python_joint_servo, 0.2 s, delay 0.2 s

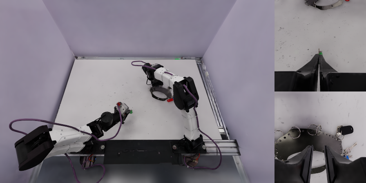R joints 29 128 103 -52 33 21, 431 -162 56, 42 -40 -81, -2 -90 43, 20. L joints -56 62 9 40 -10 -2, 200 60 104, 68 -70 -24, -72 -70 -1, 3. Camera -110 11 854, 52 -1 -86, -1 -100 0
right.servo_j([0.502, 2.242, 1.797, -0.909, 0.585, 0.364])
right.gripper.move(0.020)
left.servo_j([-0.972, 1.078, 0.150, 0.691, -0.169, -0.043])
left.gripper.move(0.003)

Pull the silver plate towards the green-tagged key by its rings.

right.servo_j([0.519, 2.266, 1.819, -0.915, 0.660, 0.397])
right.gripper.move(0.021)
left.servo_j([-0.973, 1.078, 0.150, 0.685, -0.162, -0.040])
left.gripper.move(0.000)
